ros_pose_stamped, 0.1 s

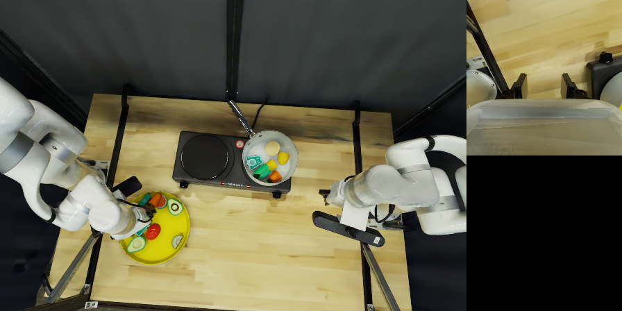R -45 -303 201, 0 0 -100, 26 96 0, 46. L -144 307 74, -1 0 -100, -60 80 0, 60. Camera -204 3 1084, 31 1 -95, 7 -100 1
right_pose: {position: {x: -0.0451, y: -0.3027, z: 0.2012}, orientation: {x: -0.133, y: -0.991, z: 0.000, w: 0.001}}
right_gripper: {position: 0.0456}
left_pose: {position: {x: -0.1443, y: 0.3070, z: 0.0743}, orientation: {x: 0.318, y: -0.948, z: 0.000, w: 0.005}}
left_gripper: {position: 0.0603}

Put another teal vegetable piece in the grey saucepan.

right_pose: {position: {x: -0.0452, y: -0.3025, z: 0.2014}, orientation: {x: -0.133, y: -0.991, z: 0.000, w: 0.001}}
right_gripper: {position: 0.0458}
left_pose: {position: {x: -0.1459, y: 0.2603, z: 0.0953}, orientation: {x: 0.356, y: -0.934, z: 0.006, w: 0.017}}
left_gripper: {position: 0.0494}
